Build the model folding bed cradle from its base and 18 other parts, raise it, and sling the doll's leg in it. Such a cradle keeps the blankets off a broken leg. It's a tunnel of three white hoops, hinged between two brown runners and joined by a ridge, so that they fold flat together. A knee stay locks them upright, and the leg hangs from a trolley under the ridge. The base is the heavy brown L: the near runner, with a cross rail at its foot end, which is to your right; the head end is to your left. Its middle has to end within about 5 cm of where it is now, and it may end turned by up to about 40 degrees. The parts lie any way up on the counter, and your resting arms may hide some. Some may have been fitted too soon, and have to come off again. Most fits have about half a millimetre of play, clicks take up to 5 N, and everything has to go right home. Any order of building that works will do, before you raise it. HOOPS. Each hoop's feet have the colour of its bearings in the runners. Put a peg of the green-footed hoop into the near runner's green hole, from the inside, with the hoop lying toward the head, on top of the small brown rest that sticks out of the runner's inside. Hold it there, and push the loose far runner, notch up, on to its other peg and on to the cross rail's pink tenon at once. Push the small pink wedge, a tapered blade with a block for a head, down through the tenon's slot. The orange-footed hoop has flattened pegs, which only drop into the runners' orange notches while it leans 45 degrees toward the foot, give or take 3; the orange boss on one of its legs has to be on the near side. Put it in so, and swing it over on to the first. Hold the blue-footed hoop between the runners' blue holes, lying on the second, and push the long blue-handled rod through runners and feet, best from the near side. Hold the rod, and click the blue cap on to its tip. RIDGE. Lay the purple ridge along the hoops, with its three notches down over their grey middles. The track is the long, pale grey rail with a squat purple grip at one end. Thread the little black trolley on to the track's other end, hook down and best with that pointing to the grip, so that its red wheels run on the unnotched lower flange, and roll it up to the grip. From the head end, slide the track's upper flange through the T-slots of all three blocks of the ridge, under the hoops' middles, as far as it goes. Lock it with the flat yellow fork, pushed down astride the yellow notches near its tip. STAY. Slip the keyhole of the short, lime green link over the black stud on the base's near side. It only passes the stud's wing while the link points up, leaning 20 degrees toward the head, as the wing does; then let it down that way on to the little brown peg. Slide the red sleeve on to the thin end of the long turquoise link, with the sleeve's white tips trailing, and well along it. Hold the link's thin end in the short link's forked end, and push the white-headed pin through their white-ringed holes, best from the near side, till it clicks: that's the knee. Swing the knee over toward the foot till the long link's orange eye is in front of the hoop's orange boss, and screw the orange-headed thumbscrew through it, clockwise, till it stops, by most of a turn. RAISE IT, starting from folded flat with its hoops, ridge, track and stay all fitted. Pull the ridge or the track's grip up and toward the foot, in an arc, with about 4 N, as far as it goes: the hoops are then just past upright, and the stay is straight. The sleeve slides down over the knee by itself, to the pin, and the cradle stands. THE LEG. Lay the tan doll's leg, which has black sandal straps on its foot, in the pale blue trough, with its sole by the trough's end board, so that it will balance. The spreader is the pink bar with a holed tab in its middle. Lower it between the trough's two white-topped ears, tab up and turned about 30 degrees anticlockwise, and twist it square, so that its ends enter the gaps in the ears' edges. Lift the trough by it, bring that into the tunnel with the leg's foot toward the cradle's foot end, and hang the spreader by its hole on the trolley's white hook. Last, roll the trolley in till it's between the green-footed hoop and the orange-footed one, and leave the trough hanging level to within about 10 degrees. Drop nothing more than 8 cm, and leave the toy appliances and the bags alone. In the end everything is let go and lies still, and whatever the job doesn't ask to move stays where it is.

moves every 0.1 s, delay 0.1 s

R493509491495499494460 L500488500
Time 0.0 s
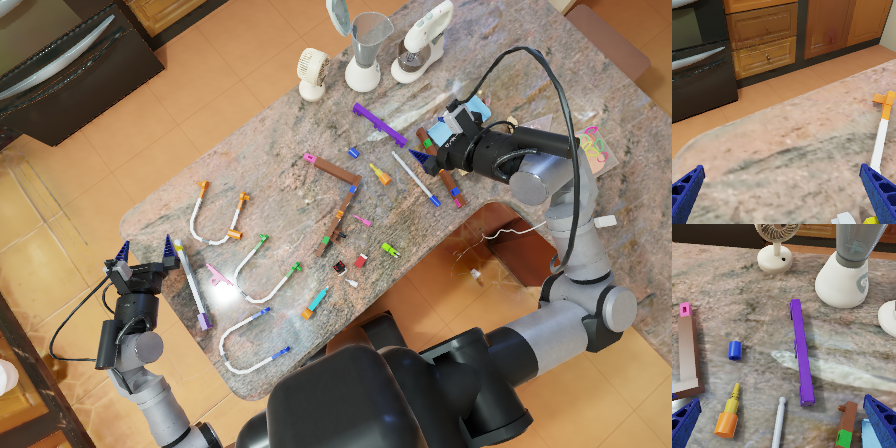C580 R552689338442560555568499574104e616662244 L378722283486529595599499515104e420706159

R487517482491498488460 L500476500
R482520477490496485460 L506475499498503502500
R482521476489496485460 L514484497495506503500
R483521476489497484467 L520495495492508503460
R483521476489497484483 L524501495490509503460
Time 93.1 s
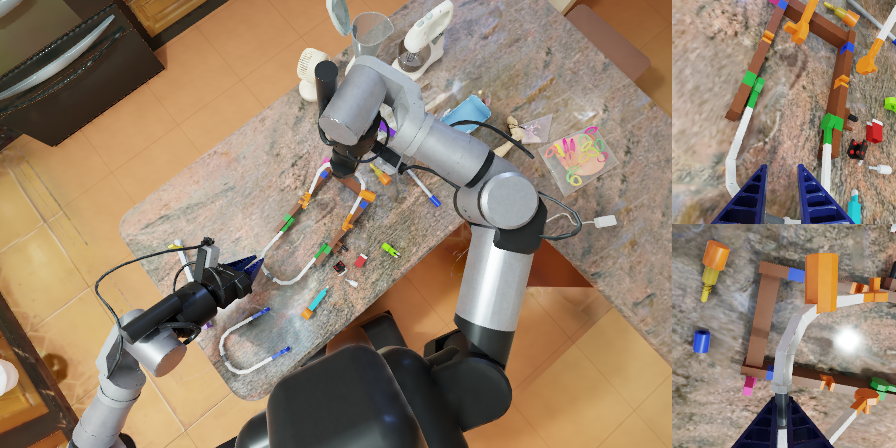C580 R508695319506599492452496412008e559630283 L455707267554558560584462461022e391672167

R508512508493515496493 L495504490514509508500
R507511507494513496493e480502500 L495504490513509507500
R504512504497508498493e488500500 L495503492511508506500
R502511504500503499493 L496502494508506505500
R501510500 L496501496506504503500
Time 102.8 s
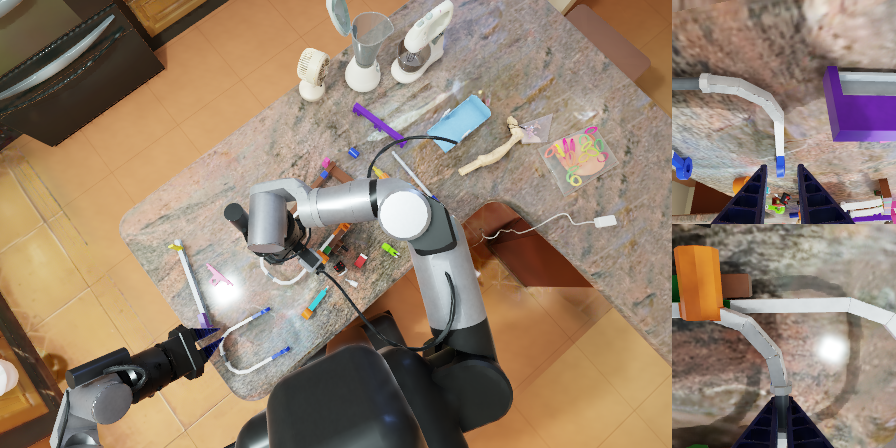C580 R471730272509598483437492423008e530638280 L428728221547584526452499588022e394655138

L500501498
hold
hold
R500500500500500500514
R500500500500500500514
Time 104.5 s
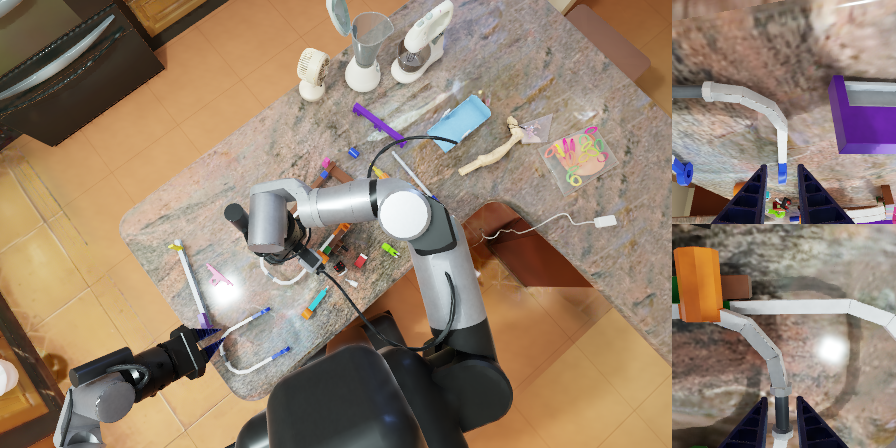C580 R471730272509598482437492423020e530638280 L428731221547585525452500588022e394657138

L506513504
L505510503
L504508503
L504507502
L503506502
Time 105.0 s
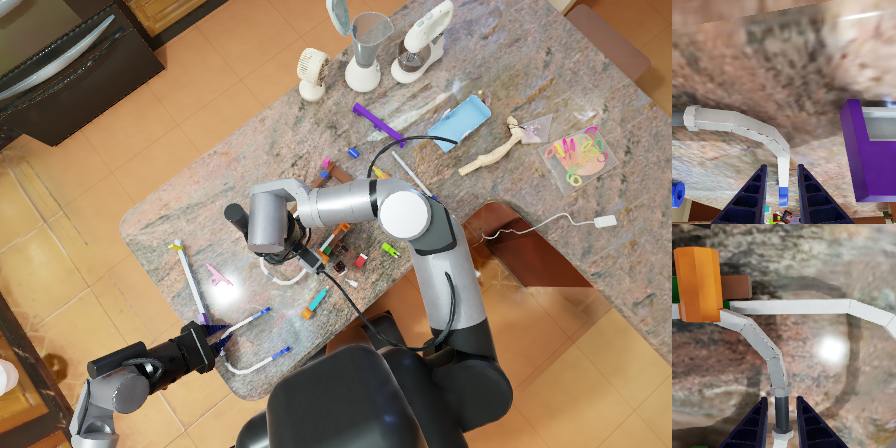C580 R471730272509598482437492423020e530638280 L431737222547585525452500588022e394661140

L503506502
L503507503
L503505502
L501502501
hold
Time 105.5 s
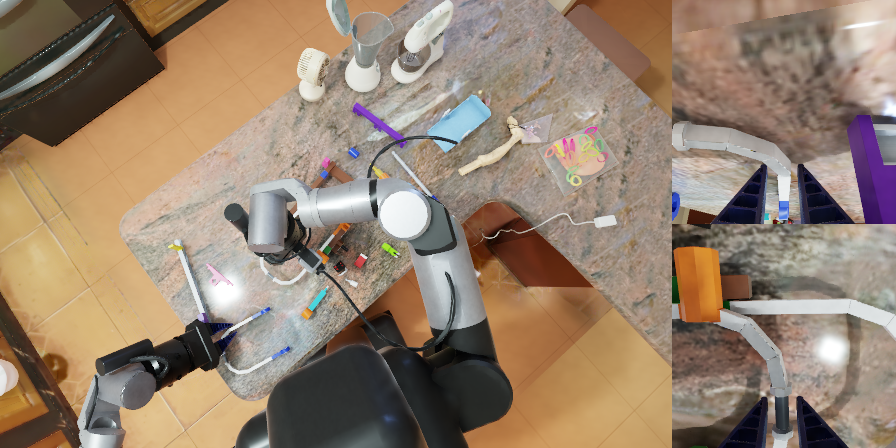C580 R471730272509598482437492423020e530638280 L432740223547585525452500588022e394664141

L500500501500500500478
L500500501500500500478
L500500500500500500490
L500500500500500500493
L500500500500500500493
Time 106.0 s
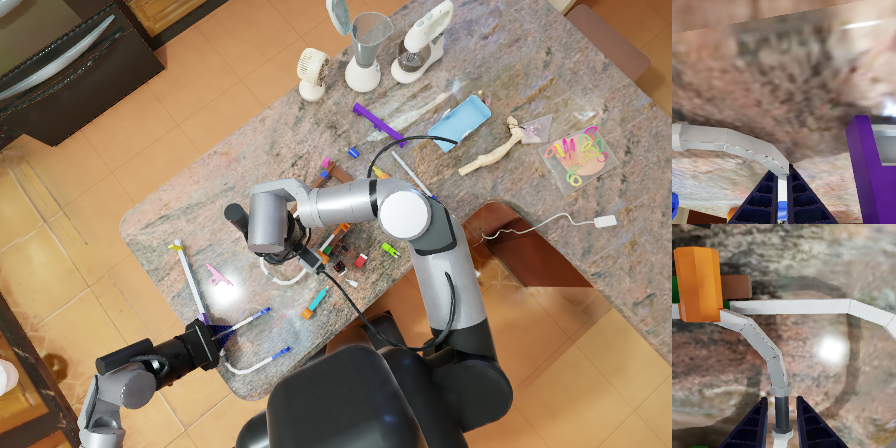C580 R471730272509598482437492423020e530637280 L432740223547585525452500588008e394664141

L500500500500500500493
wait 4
R499486502
R497472505
R500472508501495502500
R505481507501490503500
R511491505500485503509
R513496504500482503509
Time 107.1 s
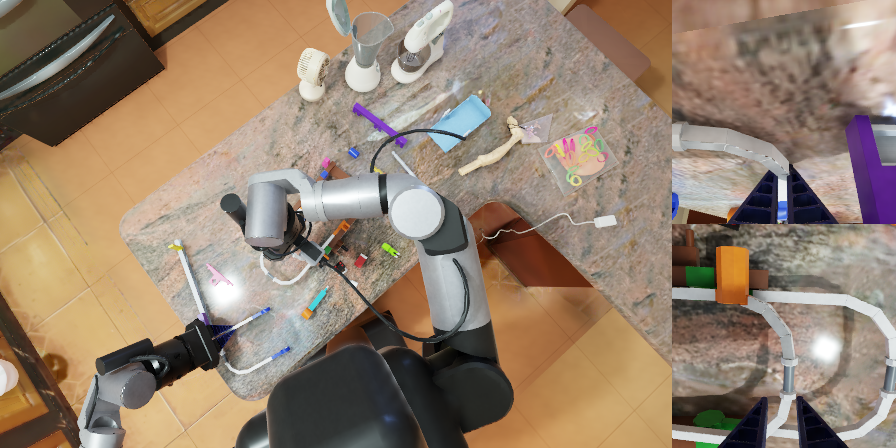C580 R472720275508598484448491415024e534633281 L432740223547585525452500588008e394664141

R515500504500481503506
R515500504500481504500
R515500504500481504500
R515500504500480504500
R515500504501480504500
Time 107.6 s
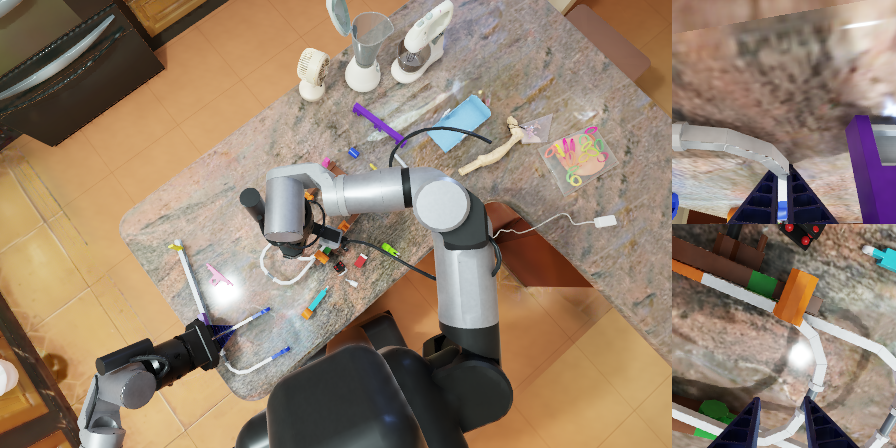C580 R479720277507599487478489403029e542633283 L432740223547585525452500588008e394664141

R515500504501481503500
R514500503501481503500e516507503
R515500504501481503500e517508503
R515500504500480502500
R515500504500480502500
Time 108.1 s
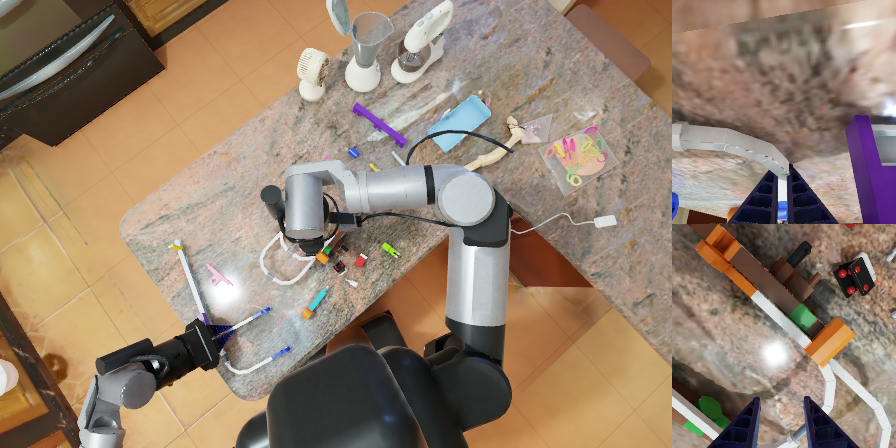C580 R486719280505599491514490402029e551634284 L432740223547585525452500588008e394664141

R515500505501481503500
R516500505501481503500
R515500504501481503500
R514500504501481503500
R514500504501481503500
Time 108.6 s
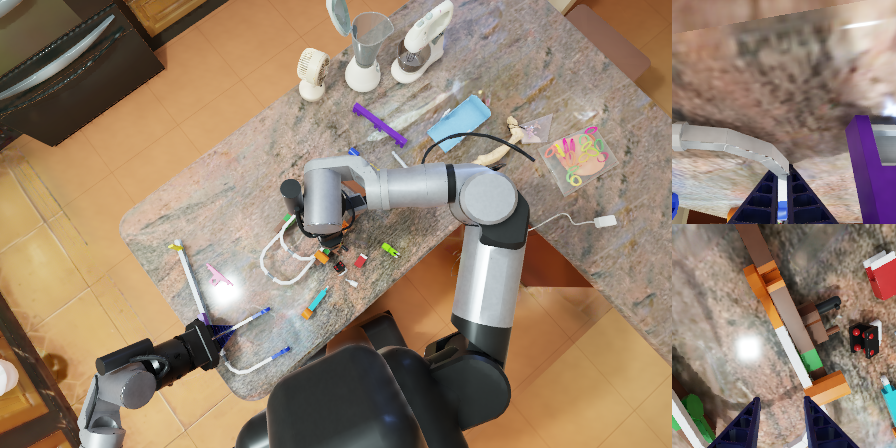C580 R494719282502600494549493413029e559634284 L432740223547585525452500588008e394664141

R515500505501481503500
R515500505501480502500 L500487500
R514500504501480502500 L501474501
R515500504502481502500e515506498 L506470510500500501493
R516500505502481502500e516506498 L511473517499498501493
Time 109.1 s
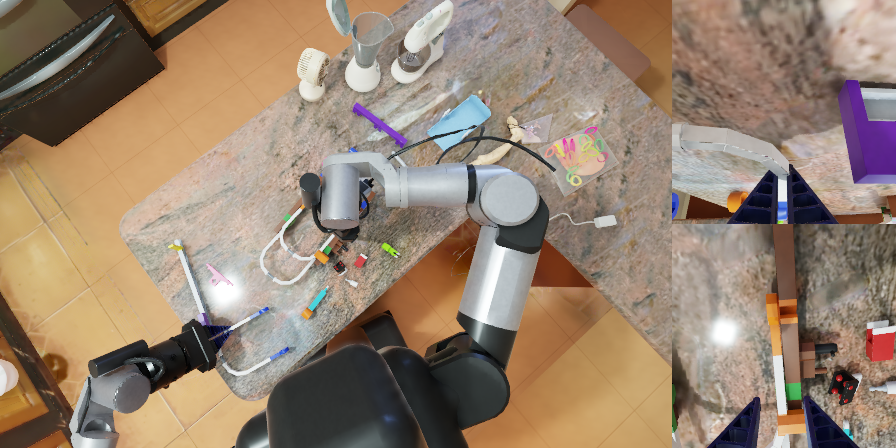C580 R501718285499600496577498436029e566635284 L432734224547585525451501587008e393660142

R514500503501483501500 L514474523500498502493
R512500503502486500500 L515477524499499502493
R510500503502487500500 L515480523499499502493
R510500503501488501500 L516484526500498502493
R510500503501488501500 L518487528500498502493
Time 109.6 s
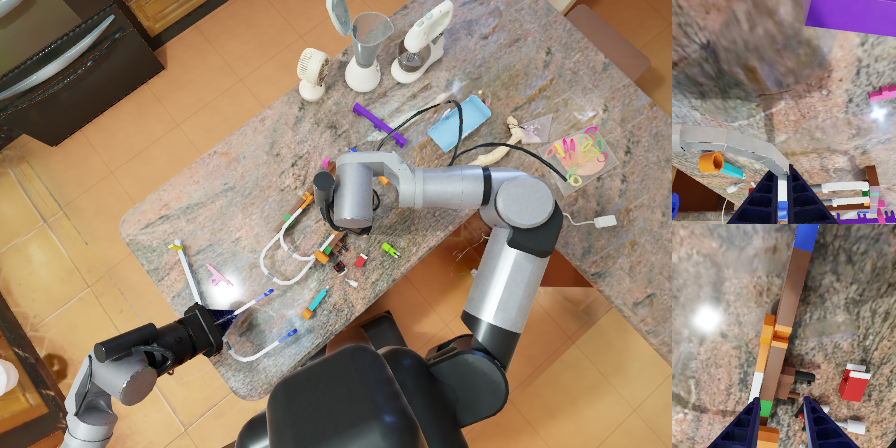C580 R507718287498600499593501462029e572635283 L439722236542587526446501584008e389660154

R510500503502487500500 L519487530499498502493
R506500502501492500500 L512492519
R507500502501492500500 L512493521500499502493
R509500503501489501500 L514494526498496502493
R511500503502487501500 L519491532499497502493
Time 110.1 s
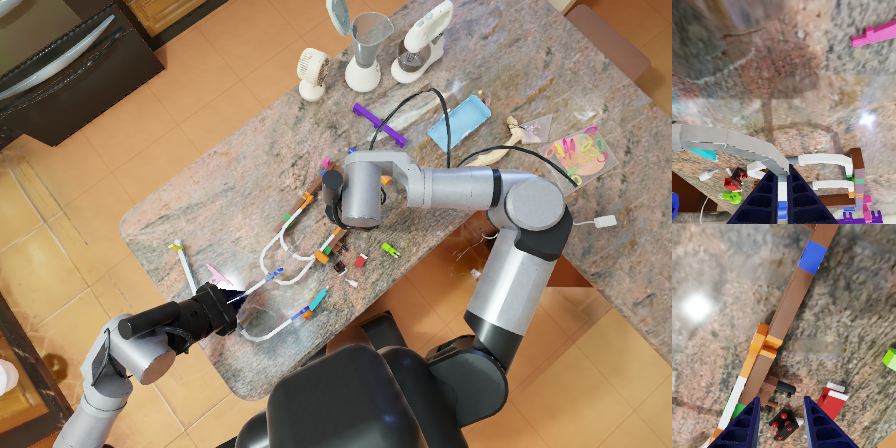C580 R511718288497600501598503481029e576635281 L447718249538589526441502581008e389665172

R511500503502487500500 L517493532499497502493
R510500502502487500500 L518493532499497502493
R510500503502487501500 L518493531499496503493
R510500503501487501500 L518494531499496503493
R510500503501487500500e510505497 L518495532498497502493
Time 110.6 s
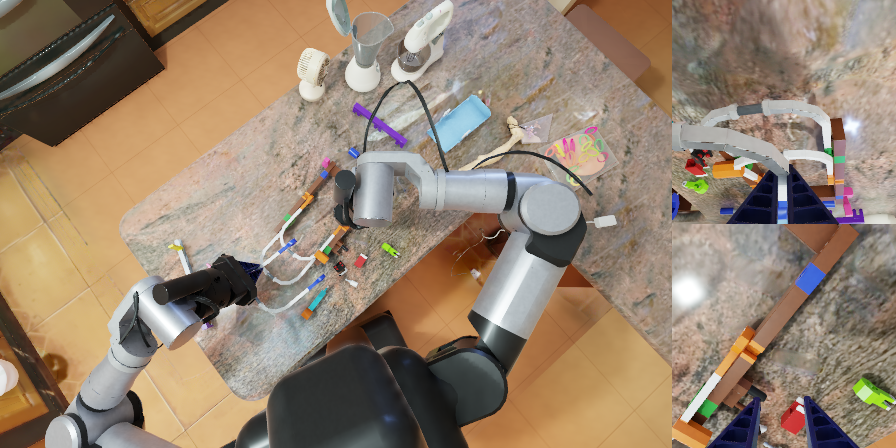C580 R515717290495600503600505503029e580634280 L455715263533591526436501577008e394669192

R510500503502487500500e510505497 L517496532498497502493
R511500503502487501500 L517496532498496502493
R511500503501487501500 L518497531498496502493
R510500503501487500500 L517497532499496503493
R509500502502488500500 L517498532499496503493
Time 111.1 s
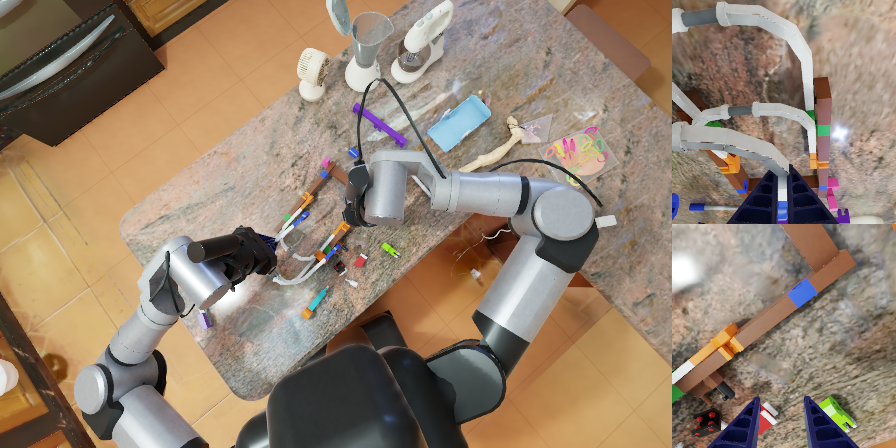C580 R521717292493600504596505529029e585635277 L465714281528593525430501572008e406668212

R510500502502488501500 L517499532498496502493
R510500503502487501500 L517500532498495502493
R507500502501492500500 L511500522499496502493
R507500502501491500500 L511505520499497502493
R509500503502487500500 L512510525498497502493
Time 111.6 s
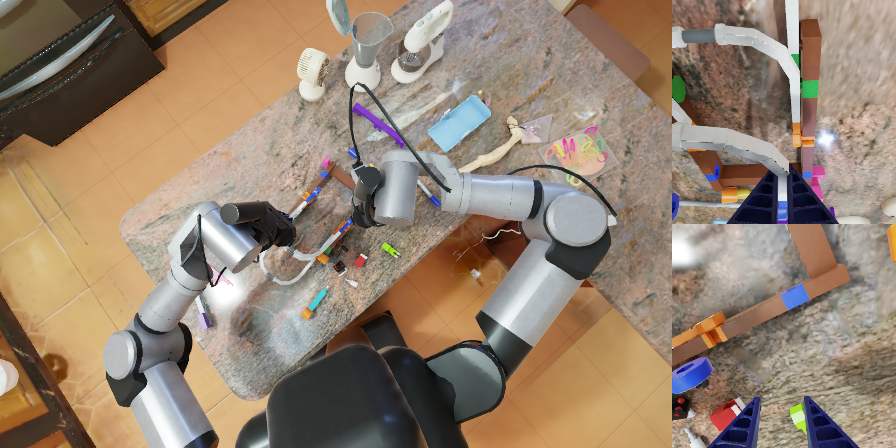C580 R524717293491599505589505545029e589634275 L472714294523594525426501567008e417665224

R510500503502488500500 L515510525498497501493
R509500502502488500500 L510510521499497501493
R509500502502489500500 L508509516499498502493
R508500502502491499500 L507508513
R506500502502492499500 L506506511500498501493
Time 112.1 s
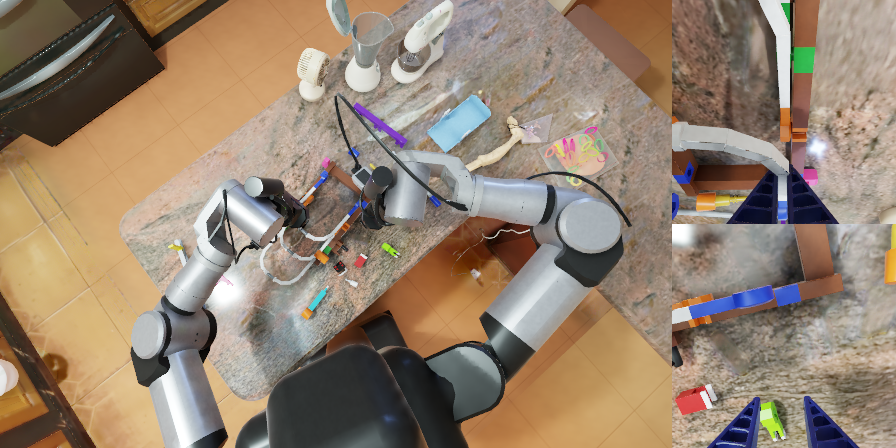C580 R529717294490599507577503563029e593633273 L478719304520595523423501564008e428664231

R504500501501495500500 L503504506
R505501501501495500500 L502504503
R505501501501494500500 L501505503
R506500501501493500500 L501506502
R505500502501494500500 L501507501
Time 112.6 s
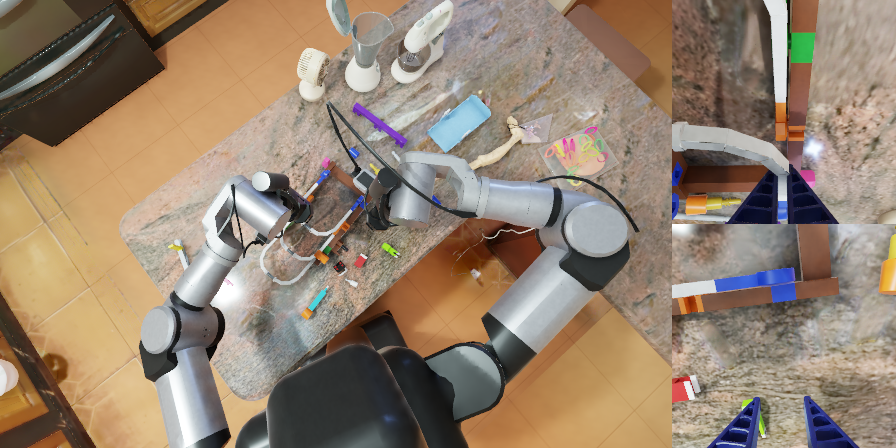C580 R531717295489599508570502572029e594632271 L480722306519595523422500563008e432664232

R505500502501494500500 L501507501
R505500501501494500500 L501507501
R504500500501496500500 L501505501
L501503500
hold
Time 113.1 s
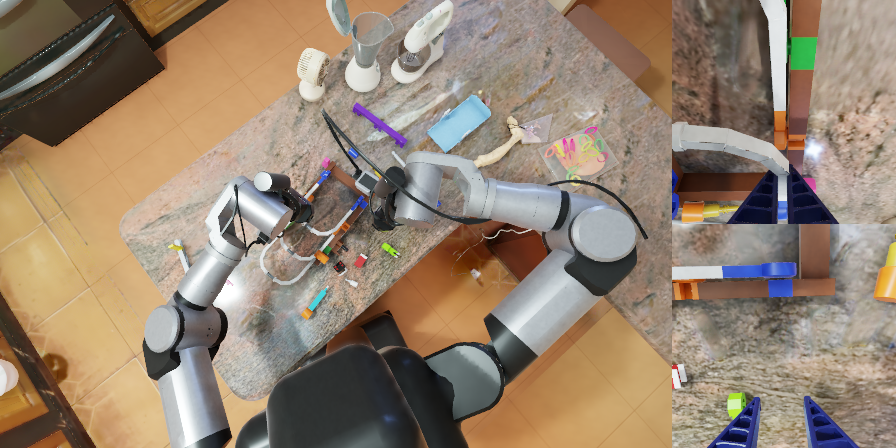C580 R533716296488599508563501577029e596632270 L480725307519595523422500563008e433665232

hold
hold
hold
L501502500
L501504500
L501503500
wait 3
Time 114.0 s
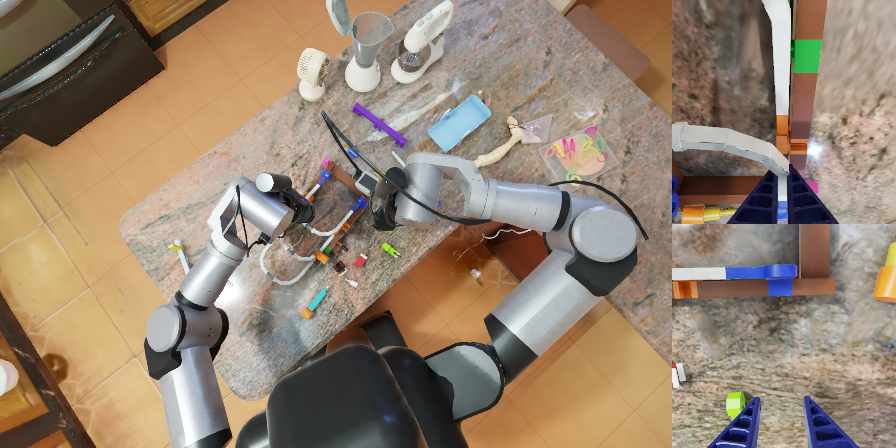C580 R533717296489599508563501578029e596632270 L480726307519595523422500563008e433666232

L500502500
L500504500
L500505499
L500505499
L500505500
L500505500
L500505500
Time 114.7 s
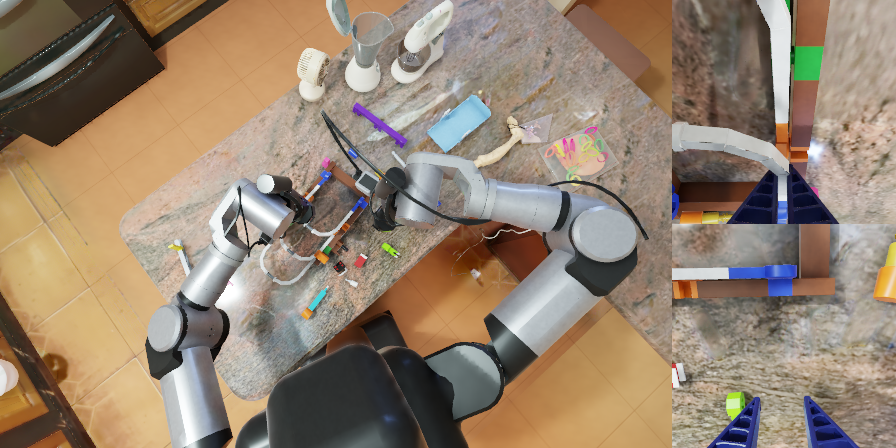C580 R533717296489599508563501578029e596632270 L480728307519595524422500563008e433667232

L500506499e500496501
L500505499499500501493e500496501
L499504499
L500504500
L500505500
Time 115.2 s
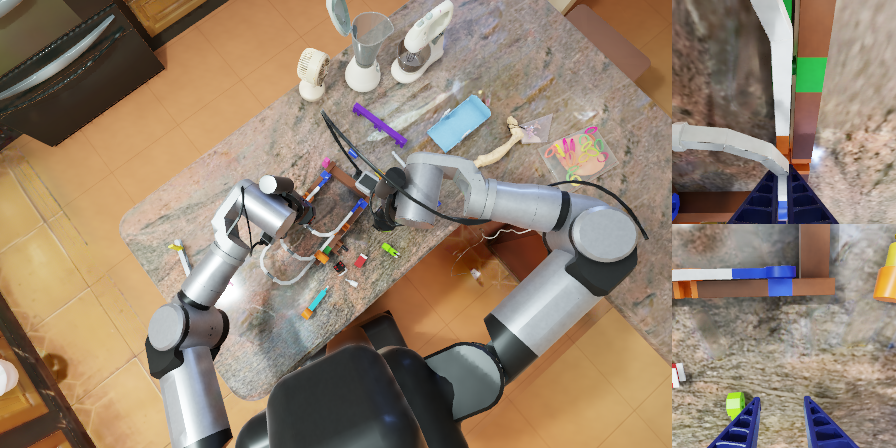C580 R533717296489599508563501578029e596632270 L480731307518596523422500563008e433666232

L500503500
hold
hold
hold
R513504505499502498500
R527508511498505497500
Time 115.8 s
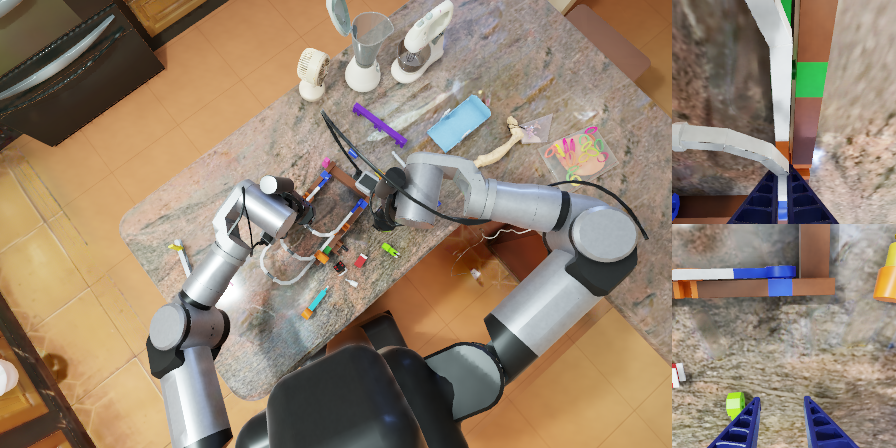C580 R534717296489599508563501578029e597632269 L480731307518596523422500563008e434667232

R530509511497506497500
R529509510497506498500
R531510511497506498500
R535511512497506497500
R522507507498504498500
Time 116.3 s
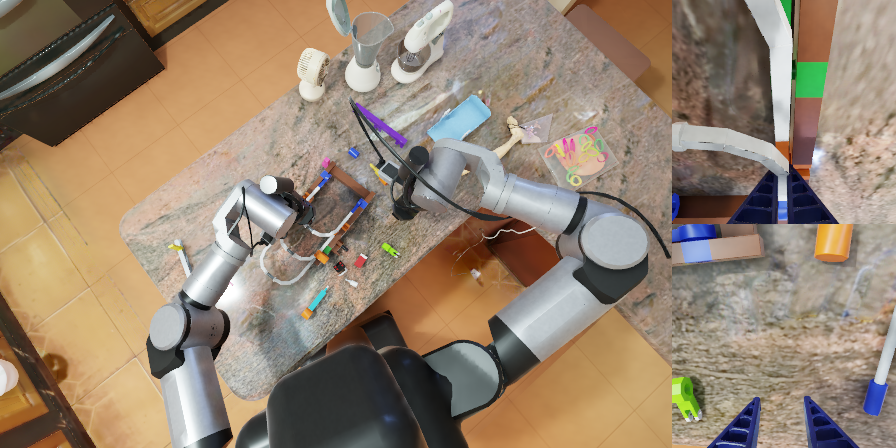C580 R549721302494600505569501572029e601631266 L480731307518596523422500563008e434667232

R521507507498505498500
R526508509497505498500
R531509511497506497500
R523507508498505498500
R518506505498504498500
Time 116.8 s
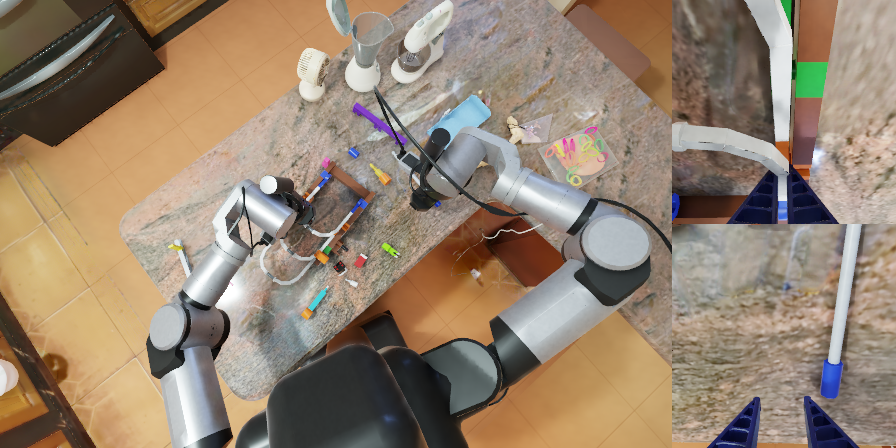C580 R561725306498600502574500567029e602632265 L480731307518596523422500563008e434667232

R516505504498503499500
R515504504499503499500
R512504503499503499500
R509503503
R507503502499501499500
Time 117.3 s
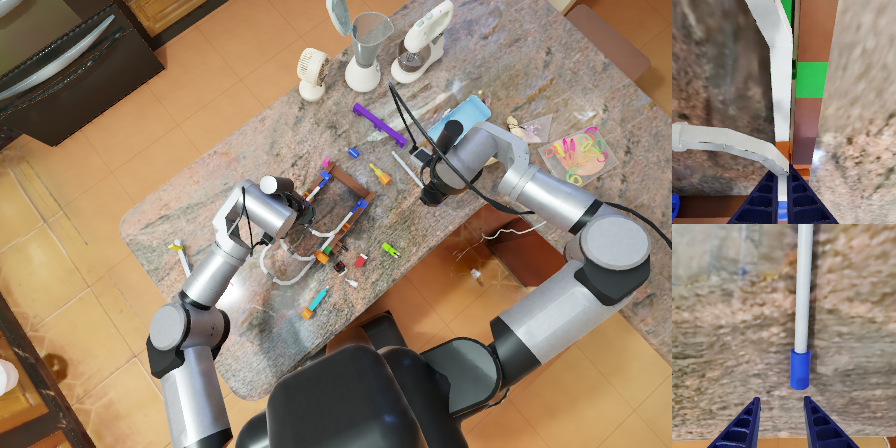C580 R568726309500600500577500564029e603632264 L480731307518596523422500563008e434667232

R506503501
R506503501499502499500
R507503501
R506502501
R504502500
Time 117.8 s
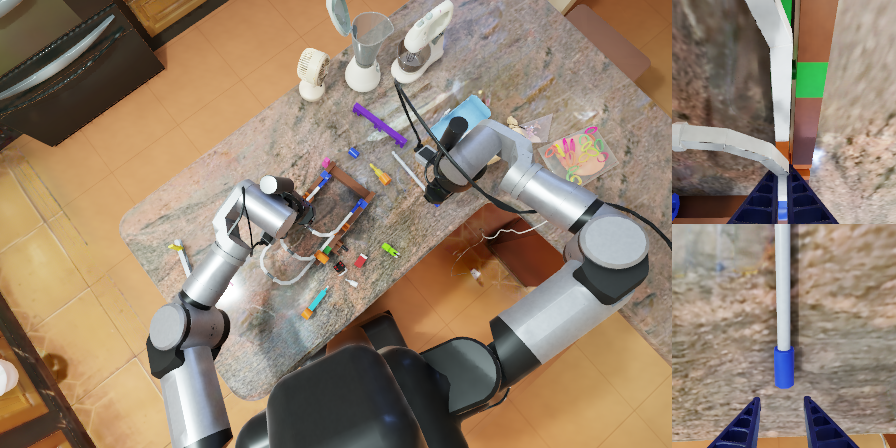C580 R571727310501600500578499562029e603633265 L480731307518596523422500563008e434667232

hold
hold
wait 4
R500510499499501500500
R500518498
R501520498498501499500
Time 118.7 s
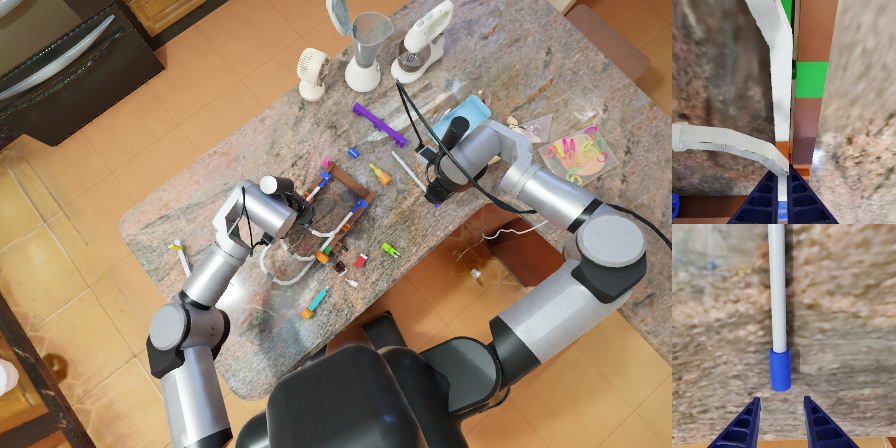C580 R571730310501600499579500562029e602634265 L480731307518596523422500563008e434667232

R501515499
R500512500
R500510500
R500509500
R500507500
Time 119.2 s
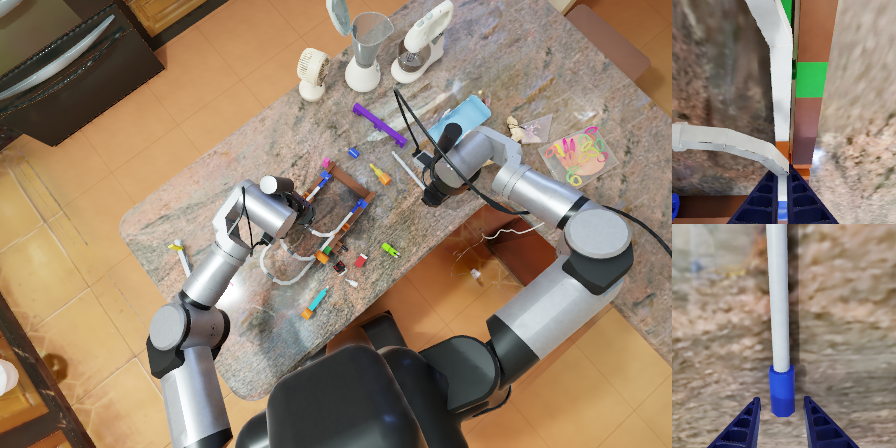C580 R572737309501600497579501561029e601637267 L480731307518596523422500563008e434667232

R500507500
R500507500
R501507499
R501504500
R500502500
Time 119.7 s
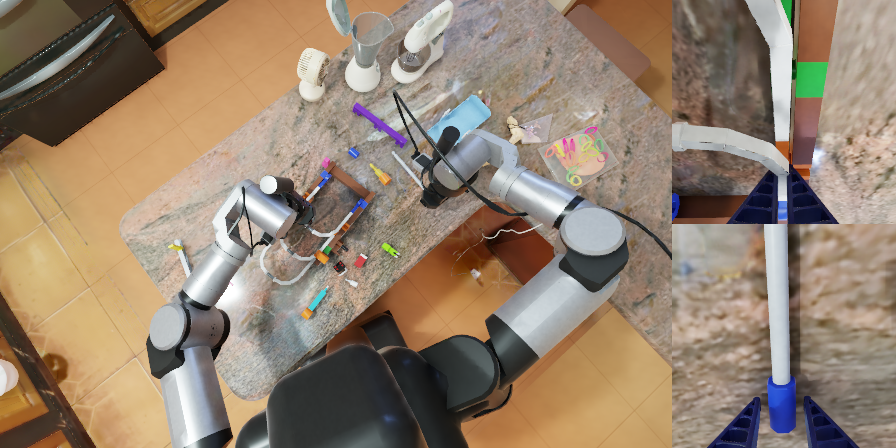C580 R572740309501600497579501561029e601638268 L480731307518596523422500563008e434667232

hold
R499501500500500500470
R500501500500500500470
R500500500500500500484
R500500500500500500485
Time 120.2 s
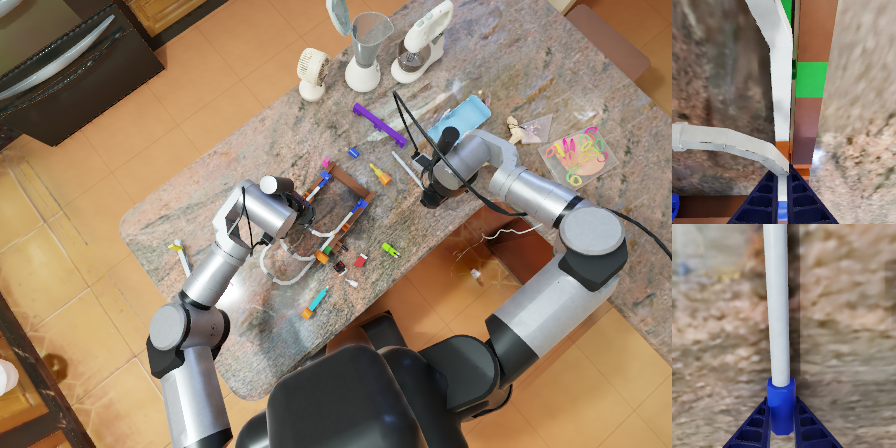C580 R572740309501600497579501561016e601638267 L480731307518596523422500563008e434667232

R500500500500500500485
R500500500500500500485
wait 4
R500487500
R500474499
R495467492501498500490
R491469483501496501490
R489478474500494501490
R489486469500494501490
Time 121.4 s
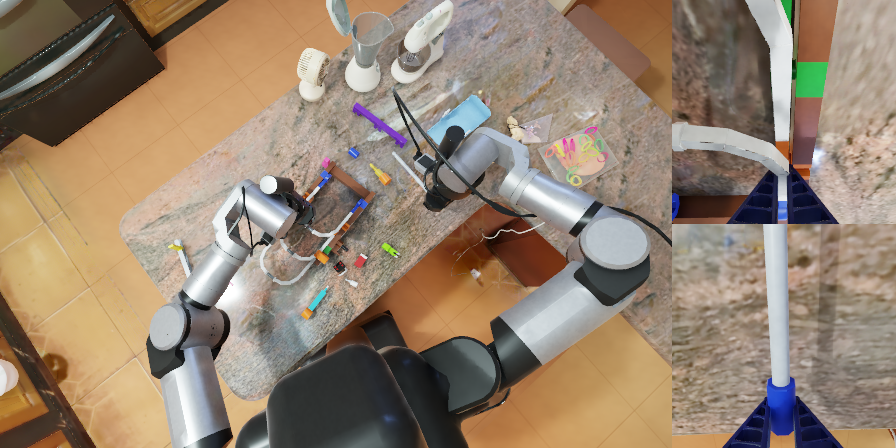C580 R570728303501600497577501564016e604632263 L480731307518596523422500563008e434667232

R488490466500493500490
R491492478501495500490
R490495477501495501490
R490496471501494501490
R488496465500493501490
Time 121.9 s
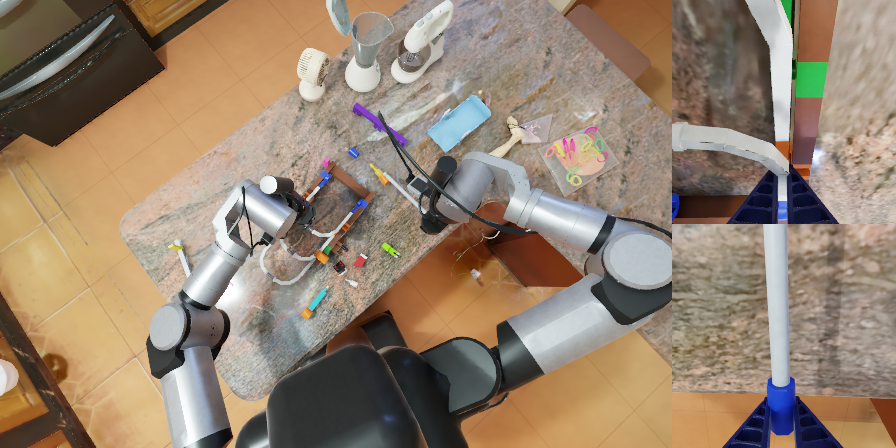C580 R565725288501600498571501571016e607627257 L480731307518596523422500563008e434667232

R491497475500495500490
R491503478500495500490
R492508477501495501490
R493509477500496501490
R497512485
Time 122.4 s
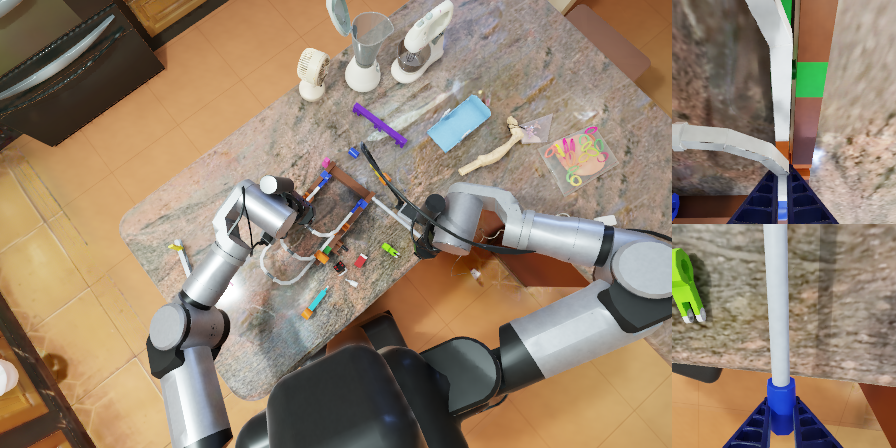C580 R561727277501600498565501576016e609626255 L480731307518596523422500563008e434667232

R498514493500498500490
R499513494
R499506496
R499505498
R499507499
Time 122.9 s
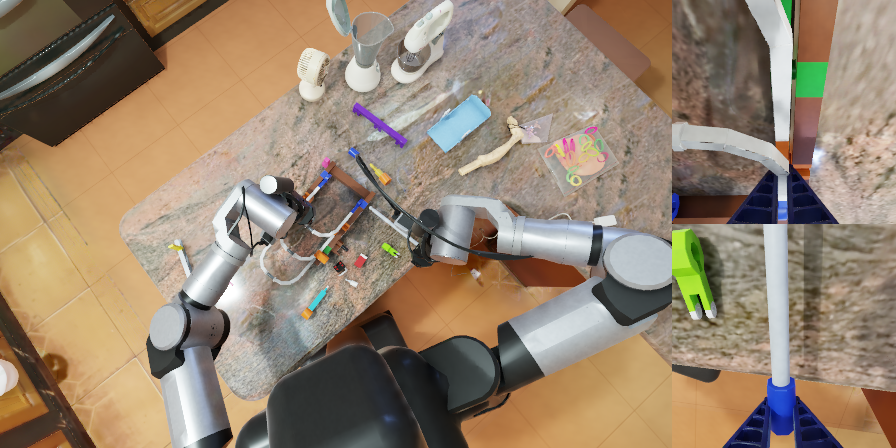C580 R561732273501600498564501577016e608628257 L480731307518596523422500563008e434667232

R500508499
R501506500
R500506500
R500506500
R500505500
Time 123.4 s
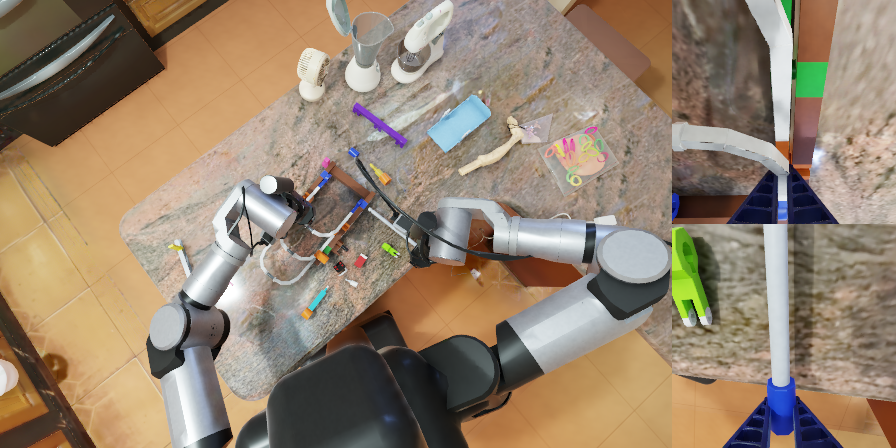C580 R561736273501600498564501577016e608629258 L480731307518596523422500563008e434667232

R500503501
hold
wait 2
R499500501
R497500502
R496500503
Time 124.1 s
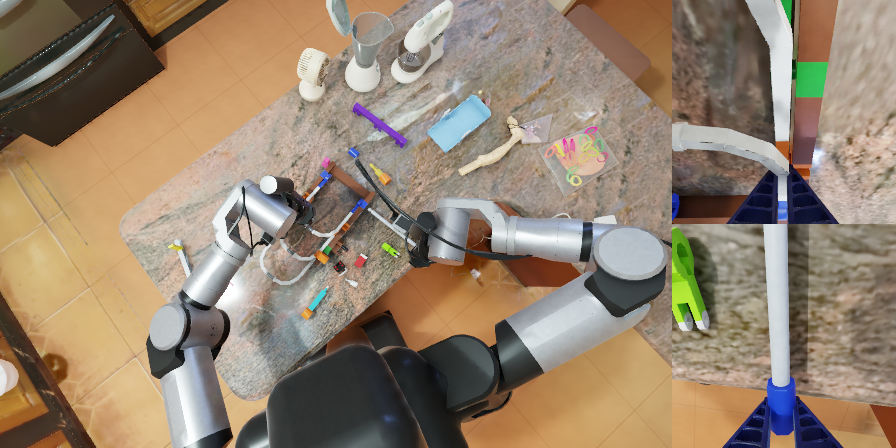C580 R560737273501600498564501577016e607630259 L480731307518596523422500563008e434667232

R496499503
R498499503
R499499501
hold
hold
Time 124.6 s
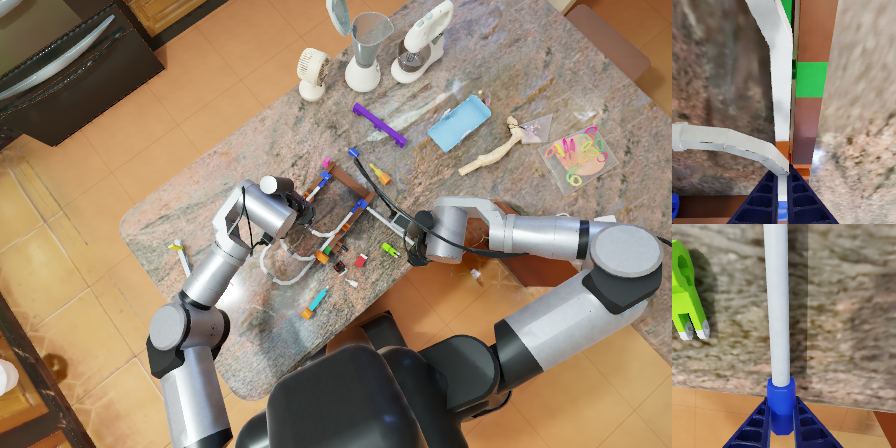C580 R559737274501600498564501577016e607631260 L480731307518596523422500563008e434667232

hold
hold
hold
hold
R499499500
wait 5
R498500500
R498500501
R498500502
R498500503
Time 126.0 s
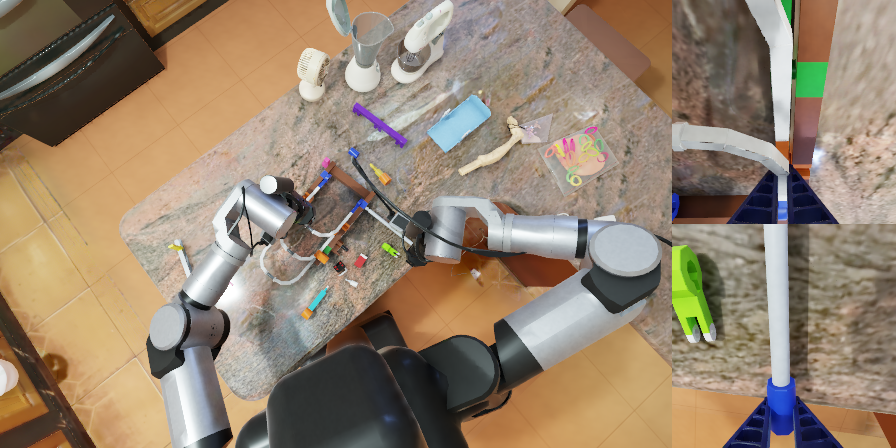C580 R558737274501600498564501577016e606631260 L480731307518596523422500563008e434667232

R497499503
R498499503
R498500503
R498500503
R497500503
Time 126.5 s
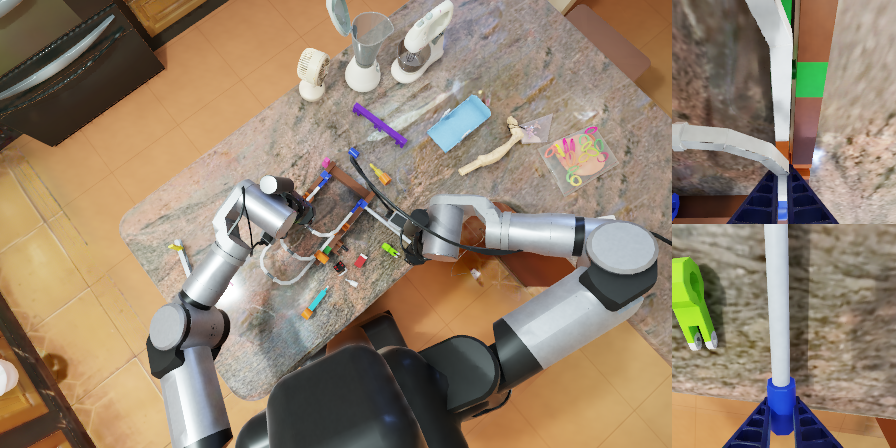C580 R557737275501600498564501577016e606632261 L480731307518596523422500563008e434667232

R498500503
R498500503
R498500503
R498500503
R498500503
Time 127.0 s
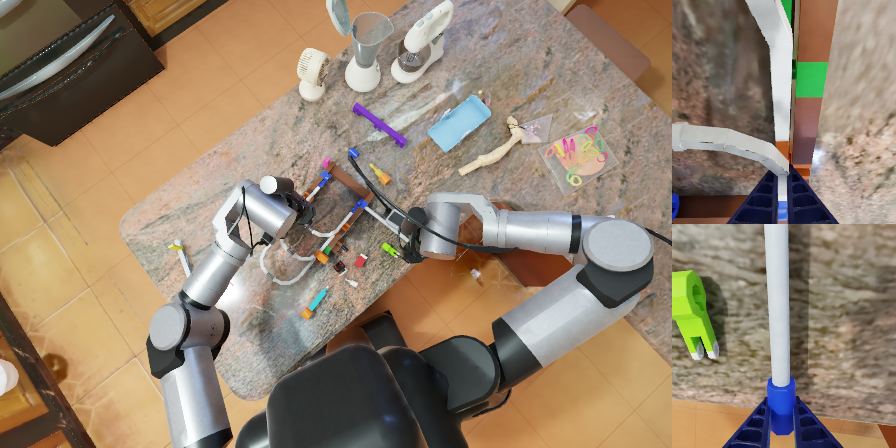C580 R556737276501600498564501577016e605632262 L480731307518596523422500563008e434667232

R498500503
R497500502
R497500502
R498500503
R498500503
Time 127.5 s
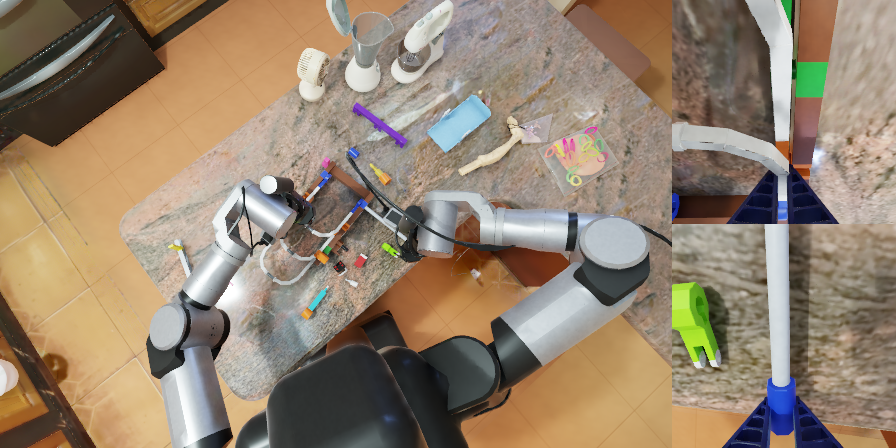C580 R555737277501600498564501577016e604633263 L480731307518596523422500563008e434667232

R498500503
R498500503
R497500503
R497500503
R498500503
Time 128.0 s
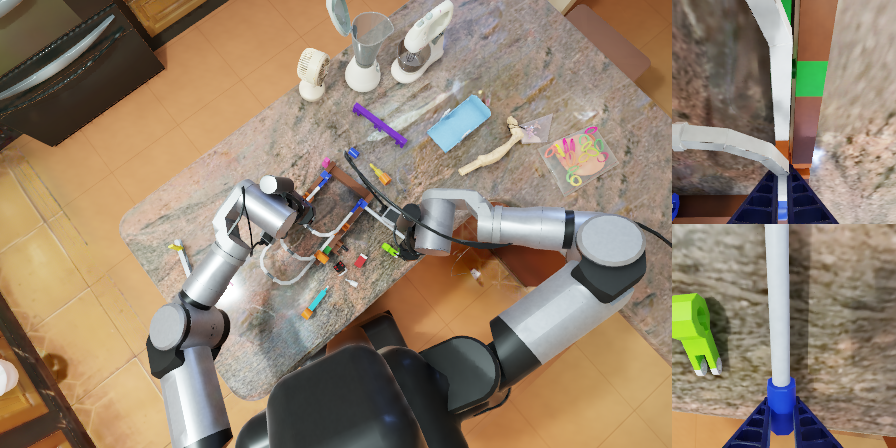C580 R554737278501600498564501577016e603634264 L480731307518596523422500563008e434667232

R499500502
hold
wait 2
R498500502
R496500504
R495500504
